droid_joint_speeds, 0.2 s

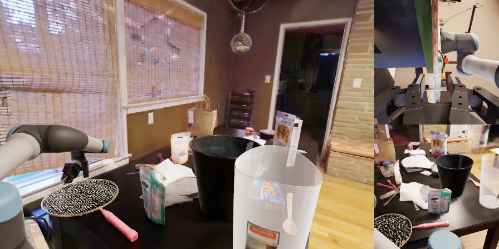R joints -130 -8 31 -23 -98 91, 267 474 5, -54 -84 1, 0 1 100, 36. Camera 8 -598 523, 70 68 -22, 71 -71 3

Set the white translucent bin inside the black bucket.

[0.00, -0.01, 0.01, -0.01, 0.00, 0.00, 0.58]
